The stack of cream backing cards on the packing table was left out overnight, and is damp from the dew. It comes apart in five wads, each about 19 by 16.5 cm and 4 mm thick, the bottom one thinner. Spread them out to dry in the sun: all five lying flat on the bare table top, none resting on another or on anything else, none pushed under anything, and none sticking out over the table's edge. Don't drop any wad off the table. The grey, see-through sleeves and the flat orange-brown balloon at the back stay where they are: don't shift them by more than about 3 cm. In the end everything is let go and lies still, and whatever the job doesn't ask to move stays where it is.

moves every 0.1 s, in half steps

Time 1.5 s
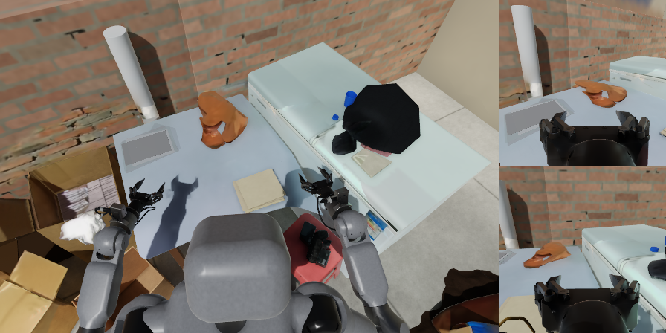C555 R558742415468527591594501534088e602750263 L402743405522527594597498477088e375751249

R482518501497490498500
R466536502495478494500
R449560504490466490500e566426538
R435576506485456486500e573412563
R427592507483450482500
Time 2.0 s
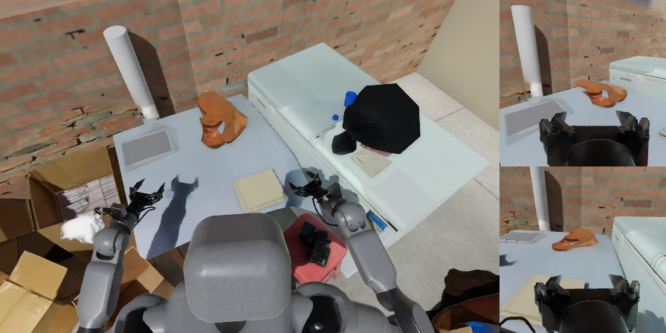C555 R543755415444537575580497560088e611739273 L402743405522527594597498477088e375751249

R423598509485448483500
R423598509485446483500
R426594511483448482500e475506625
R445578513485458486500
R463564512490466490500
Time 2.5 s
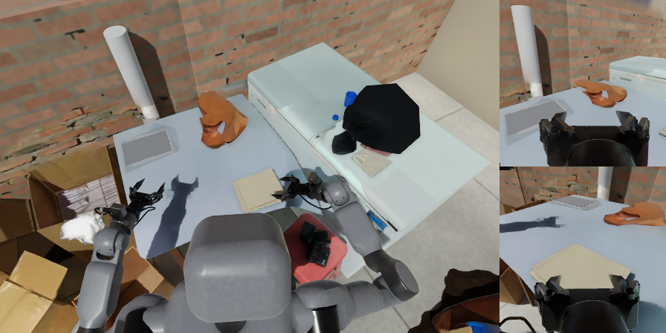C555 R523778415424554537543499590088e609737300 L402743405522527594597498477088e375751249

R487548510493478492500
R500534507495486496500
R505518506498494499500
R502506504
hold
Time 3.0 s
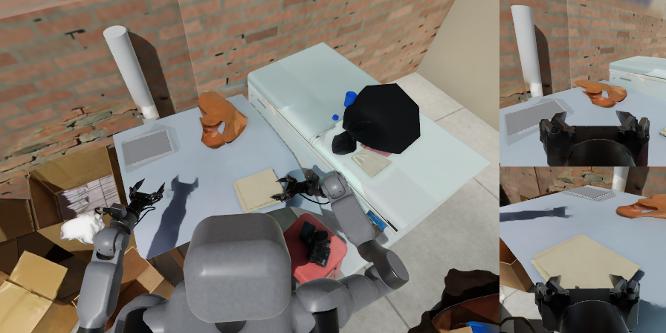C555 R523784416423556529535500594088e605738308 L402743405522527594597498477088e375751249

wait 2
R496512505
R493526510
R491538508
R494542508
R499534504
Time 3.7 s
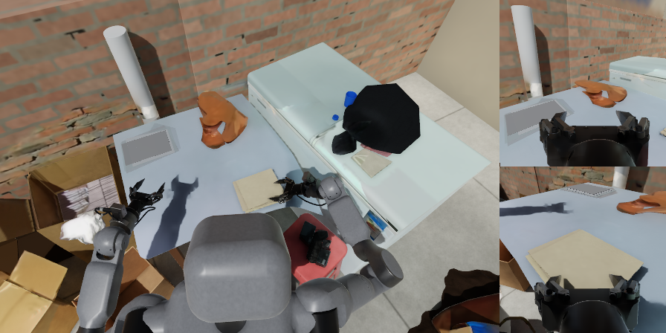C555 R521791418422556529535500594088e603741309 L402743405522527594597498477088e375751249

R502524501
R503514500
R503514500
R503512500
R504512498
R504512498
R504512498
R504512498
R504512498
R505502496
R507492498
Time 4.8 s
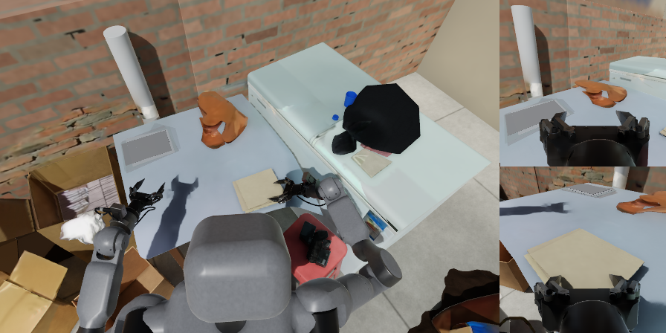C555 R521791418422556529535500594088e602741309 L402743405522527594597498477088e375751249

R525488494
R539486492
R552494492501502498500
R553502490
R543510490
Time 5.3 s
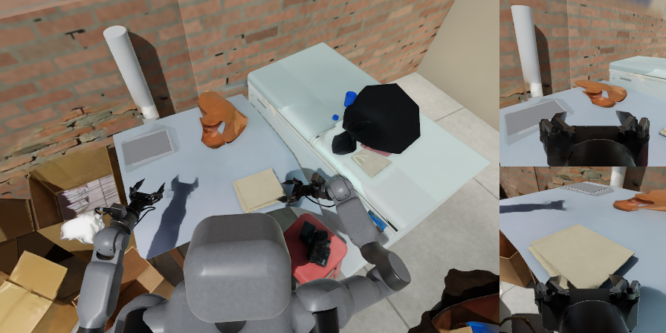C555 R531789416423556529535499594088e606738306 L402743405522527594597498477088e375751249

R535514494
R520514493
R514512498
R506506499
R503504500
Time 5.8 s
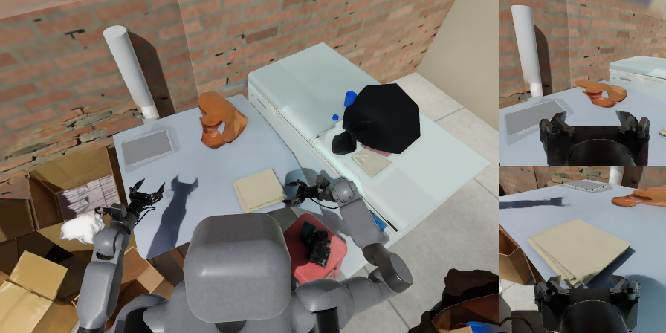C555 R535792416423557530535499594088e607737305 L402743405522527594597498477088e375751249

hold
hold
R489502504
R477502507497500500500
R473500509
R476498512
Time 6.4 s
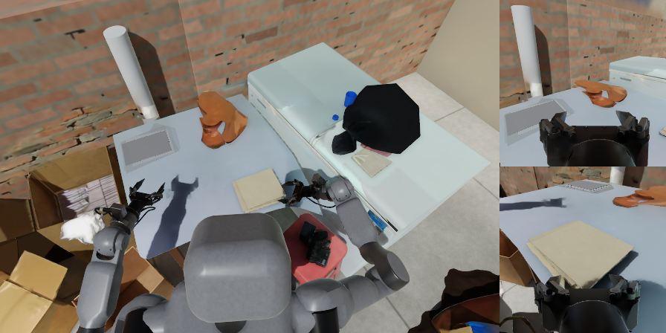C555 R530792417423557529535500594088e605739307 L402743405522527594597498477088e375751249

R474500511
R470500510
R460498510
R449498514
R432498516
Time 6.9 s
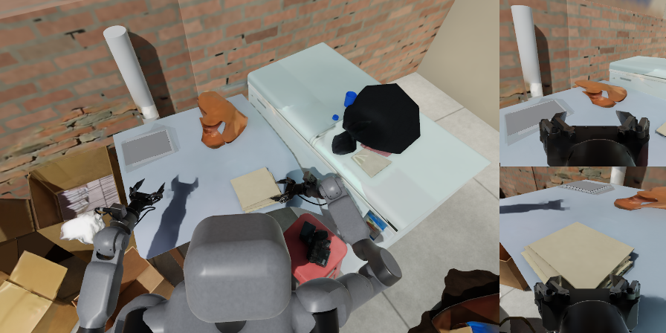C555 R521792420423557529536500593088e601742311 L402743405522527594597498477088e375751249

R423498519
R406500521
R398500525
R391500527
R391502530
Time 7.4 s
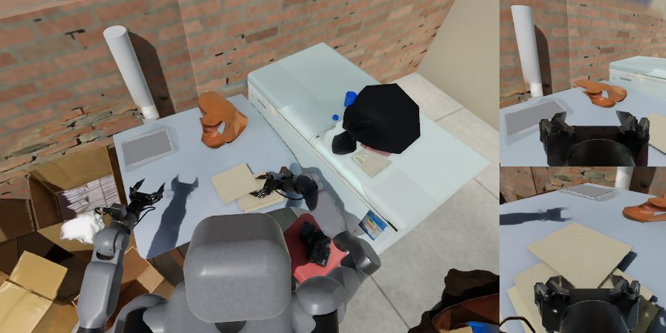C555 R496792427423557529536500593088e589747321 L402743405522527594597498477088e375751249

R398502528
R408504525
R427506523
R438508518
R459508514
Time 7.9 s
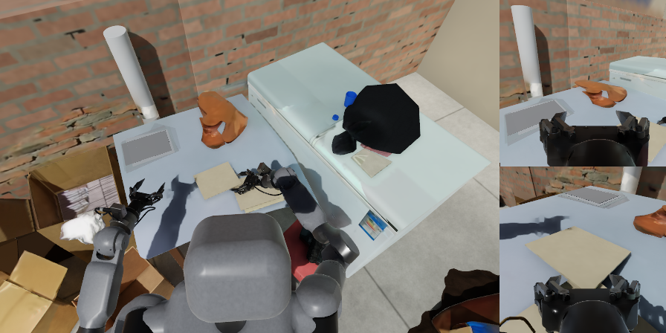C555 R475793432423557529535500594088e575750330 L402743405522527594597498477088e375751249

R470504510500498500500
R488502506
hold
hold
hold
R506506499
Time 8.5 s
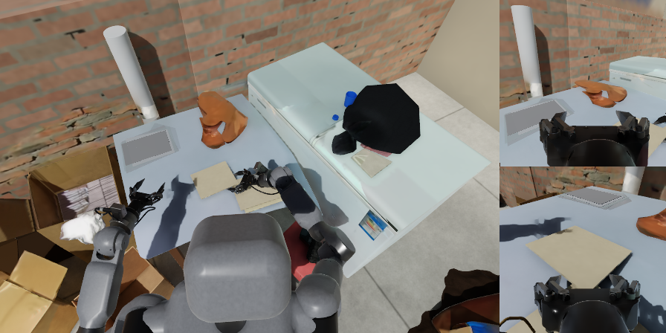C555 R472794433422556528534500594088e573750331 L402743405522527594597498477088e375751249

R508512499
R502514501
R493516502
R479508504500498500500
R471502505
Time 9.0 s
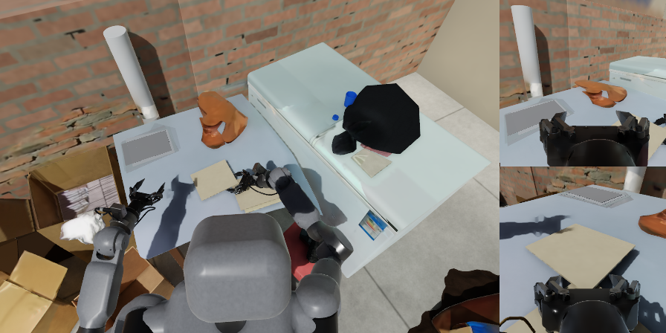C555 R470796434422556528534500594088e570750333 L402743405522527594597498477088e375751249

R458500508500494500500
R449500511500492500500
R438502515500490500500
R431502518500486500500
R427502517498484499500
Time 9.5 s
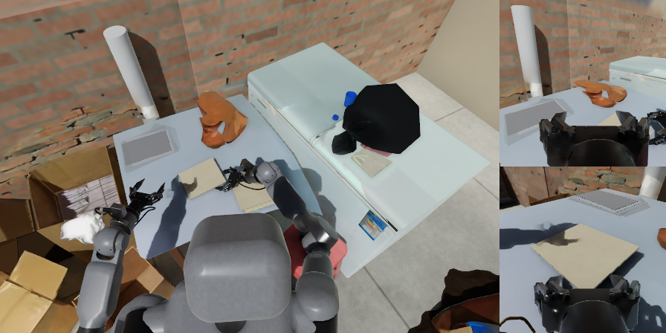C555 R454796436419556519523500597088e557747341 L402743405522527594597498477088e375751249

R429504517498486499500
R430504512498488499500
R430504507498490499500
R430502497501498498500
R430504487501506498500
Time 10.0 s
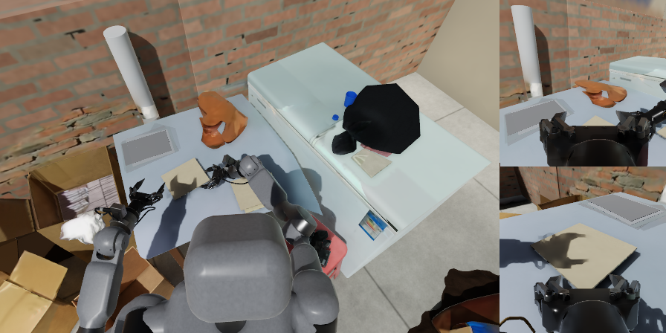C555 R435796438419557514517500599088e540741348 L402743405522527594597498477088e375751249

R431504475500512500500e494518488
R427498467499516502500e501524483
R436500466500514500500
R439500468500514500500
R439500471499514502500
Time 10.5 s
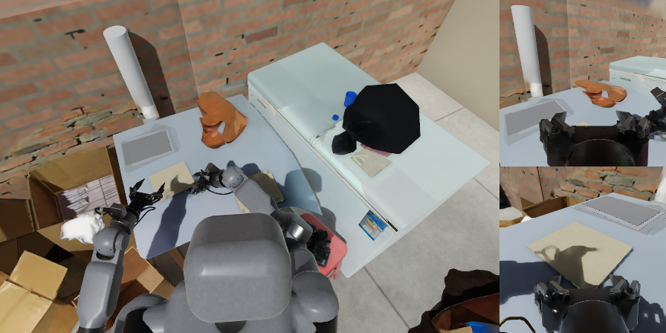C555 R419796432422557526532500595088e537746344 L402743405522527594597498477088e375751249

R441498475499512502500
R446500482499514502500e479504494
R446500482500514500500e483496502
R459502484501508498500
R468500486500506500500
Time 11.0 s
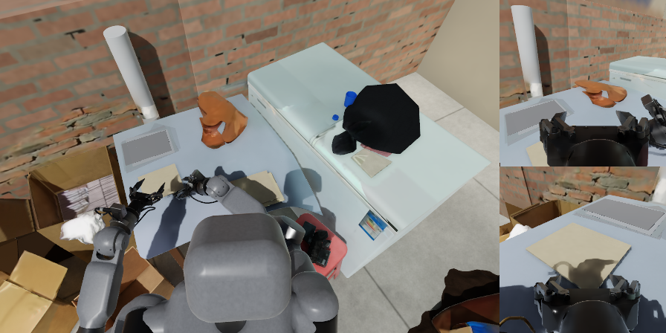C555 R407796429425556535542500591088e532748343 L402743405522527594597498477088e375751249

R488502496
R495500496e503488510
Re502492507
hold
hold
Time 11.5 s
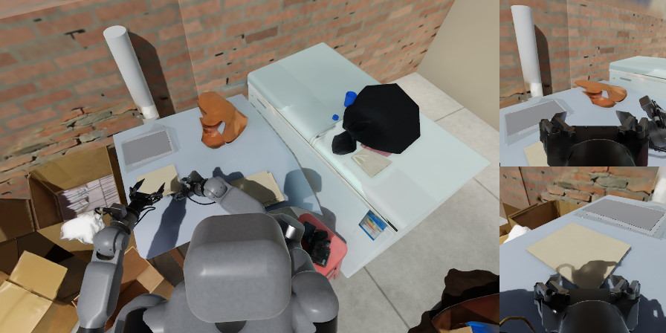C555 R405796428425557535543500590088e532746344 L402743405522527594597498477088e375751249

hold
hold
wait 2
R514478495
R526456489
R559450485
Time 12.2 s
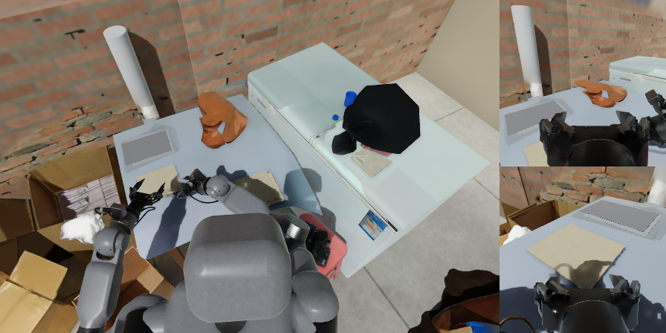C555 R410791427426557536544500590088e539746344 L402743405522527594597498477088e375751249

R586454480e608484504
R617476481e630480498
R626488480
R627496476
R628498477
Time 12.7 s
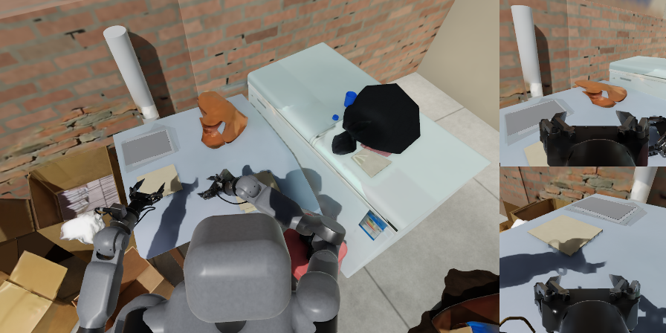C555 R443788423426557536544500590088e569743339 L402743405522527594597498477088e375751249

R629494480
R630496481e608462457
R631498480e601456454
R633500481
R630500481
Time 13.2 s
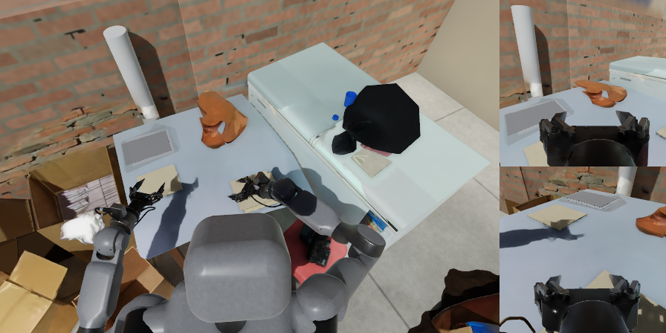C555 R478787419426557536543500590088e596733326 L402743405522527594597498477088e375751249

R632502482
R635502485
R635502485
R634504486
R635506488
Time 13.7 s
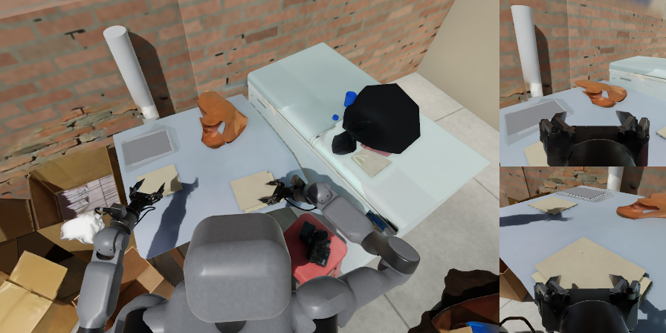C555 R513787415425556535543500591088e612723312 L402743405522527594597498477088e375751249

R613518488
R588528490e515496467
R548532489e505510481
R528530496
R508516496
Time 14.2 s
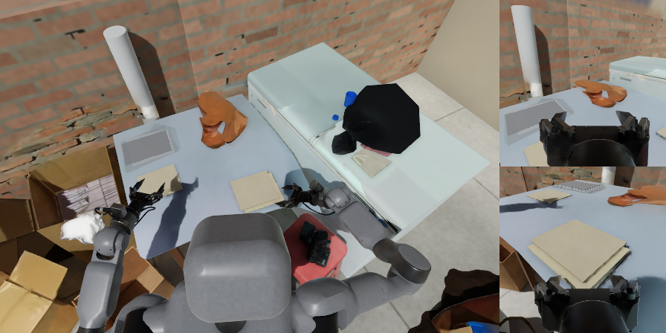C555 R529793413426556536543500590088e615721305 L402743405522527594597498477088e375751249

R501506498
hold
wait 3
R489502501
R480502503
R476500502500502500500
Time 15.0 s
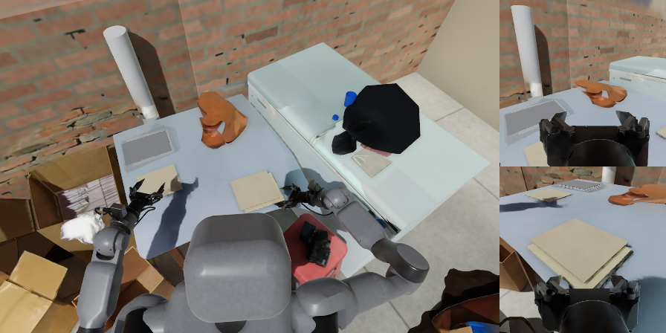C555 R527793413426557536544500590088e615722306 L402743405522527594597498477088e375751249

R476498502
R475498503
R475500506
R476498509
R474498511
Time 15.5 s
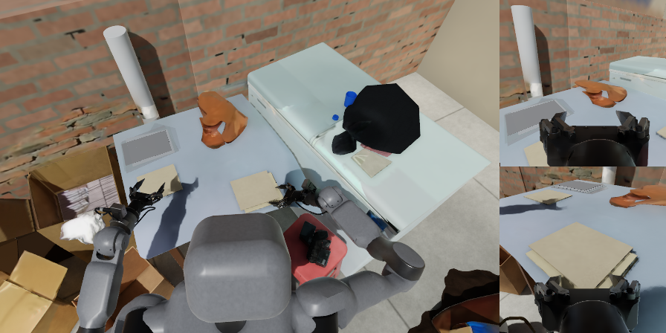C555 R521793415426557536544500590088e613724308 L402743405522527594597498477088e375751249

R466498514
R459500517
R449502521
R442504523
R430504529
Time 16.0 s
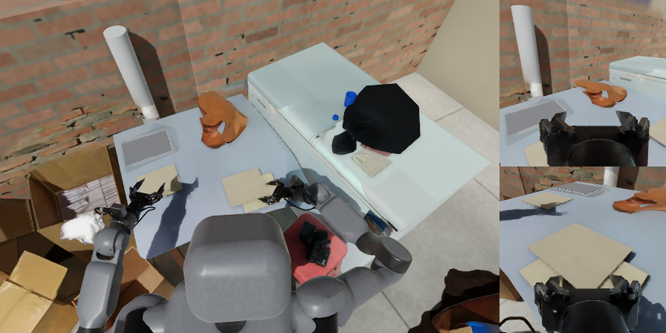C555 R508793420426556536544500590088e606729315 L402743405522527594597498477088e375751249

R422502533
R414500537
R410500539e438540548
R415504538e436536544
R423504535
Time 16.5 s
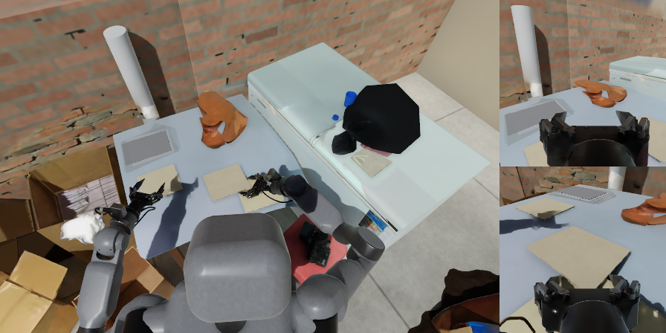C555 R485794429426556536544500590088e593737327 L402743405522527594597498477088e375751249

R444504530
R453504525
R468506519
R476504515498502499500
R491504508
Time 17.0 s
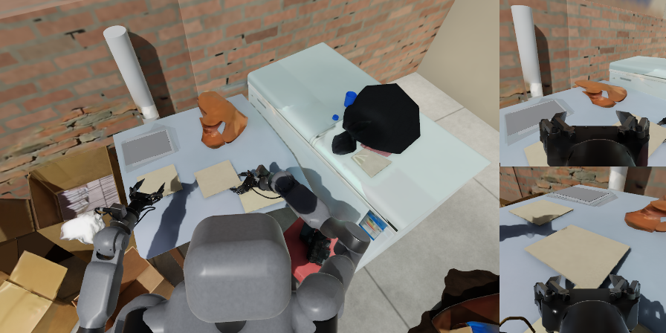C555 R475794434426557536544501590088e584740333 L402743405522527594597498477088e375751249

R498500503
hold
hold
hold
R506506499
R510510497
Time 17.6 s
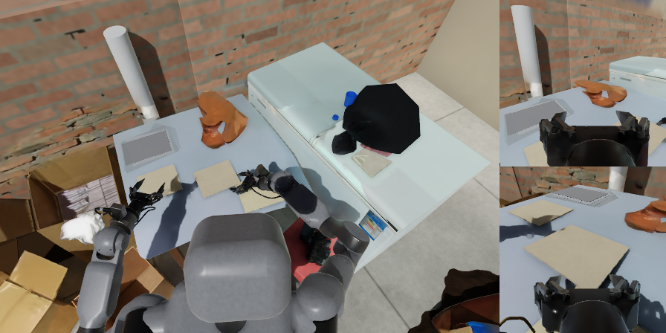C555 R475795434426557536544500590088e584740333 L402743405522527594597498477088e375751249

R502510501
R494508505
R480504510
R474500518
R463500525
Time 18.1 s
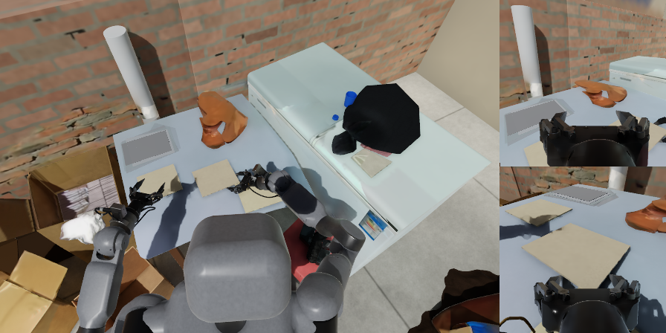C555 R472796436426557536545501590088e579740336 L402743405522527594597498477088e375751249

R457500530
R445500536
R440502542
R444502540
R452502536
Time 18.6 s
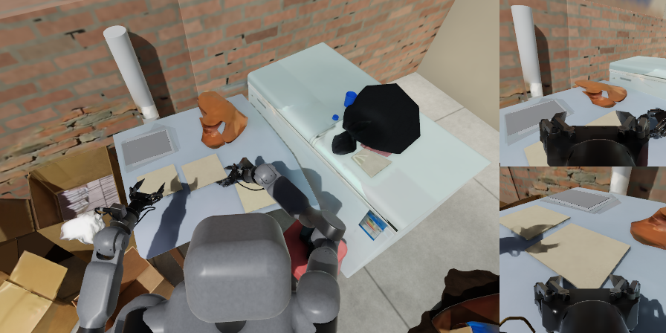C555 R457796445426557536544501590088e565740344 L402743405522527594597498477088e375751249

R468502529
R477502520
R492502511
R498502503
hold
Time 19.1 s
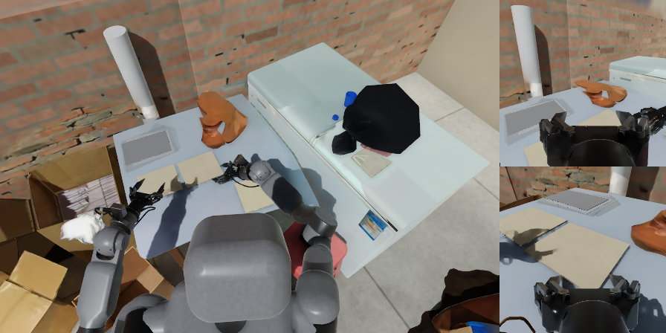C555 R453796449426557536545501589088e561739346 L402743405522527594597498477088e375751249

hold
R513480493500502500500
R527458485500504500500
R553452460502516501500
R568460434502524501500
R577482403500526503500
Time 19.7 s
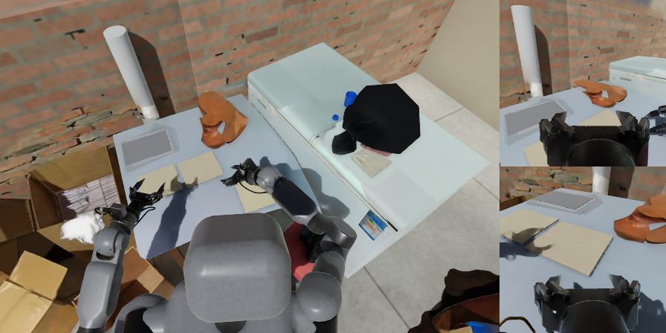C555 R468790441434558548558500581088e577742335 L402743405522527594597498477088e375751249

R580484395502530504500
R585490392500534503500e597516390
R584490390502534501500e590498395
R585490392502532501500
R582494389500532503500
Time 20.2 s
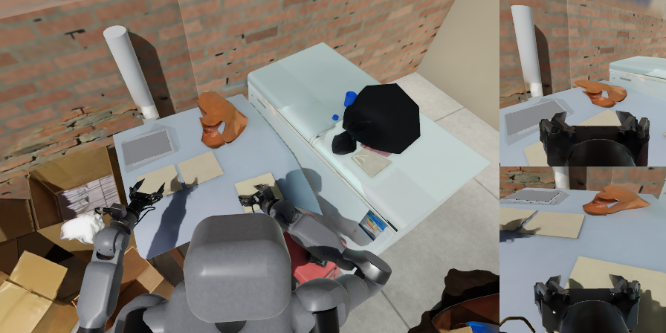C555 R494789416453557568582500557088e599746307 L402743405522527594597498477088e375751249

R589496397502534501500
R585498396500532503500e561458413
R567508413499526502500e550456438
R547520428498518499500
R521526453499510502500
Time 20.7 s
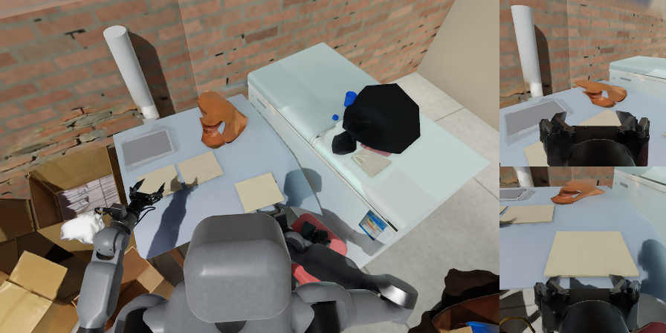C555 R513792396471557577594500535088e610740289 L402743405522527594597498477088e375751249

R509528474
R503516490
R504508495
hold
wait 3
R496498509
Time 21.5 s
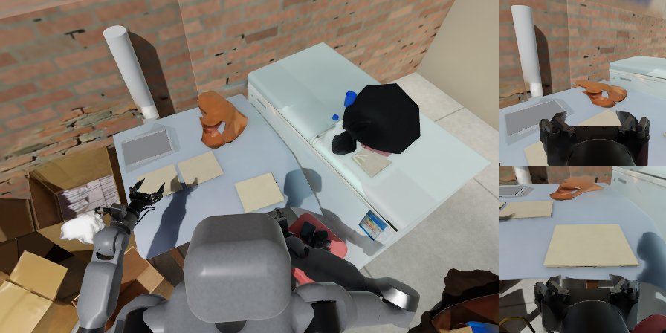C555 R514795394472557577594500534088e610740287 L402743405522527594597498477088e375751249

R490498520
R488498526
R491500526
R491500528
R491500531
